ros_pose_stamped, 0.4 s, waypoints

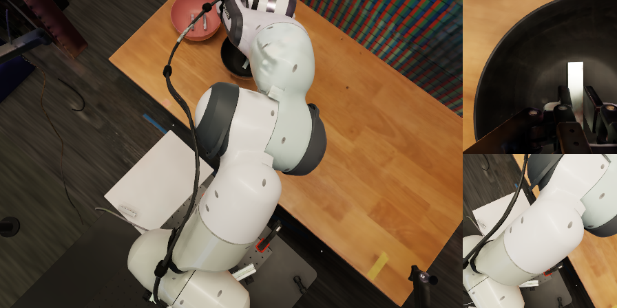R 541 345 44, -28 -5 -96, -26 97 2, 12. Camera 139 22 1006, 14 14 -98, 71 -71 0
pose: {position: {x: 0.5412, y: 0.3448, z: 0.0444}, orientation: {x: 0.130, y: -0.981, z: 0.009, w: 0.145}}
gripper: {position: 0.0122}

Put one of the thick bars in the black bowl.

pose: {position: {x: 0.5518, y: 0.3389, z: 0.0296}, orientation: {x: 0.117, y: -0.983, z: 0.017, w: 0.137}}
gripper: {position: 0.0273}
